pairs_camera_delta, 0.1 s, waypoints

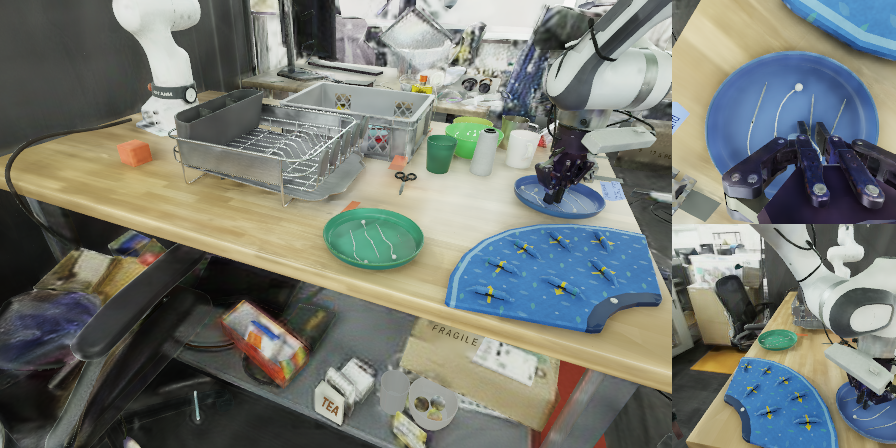R 482 -59 841, -1 85 53, -96 14 -25, 16. Camera 414, 2 -84 -54

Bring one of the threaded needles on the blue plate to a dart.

position x=+0 y=+0 z=+4 rotation rx=+0.7 ry=+0.6 rz=+1.0 grip=-1
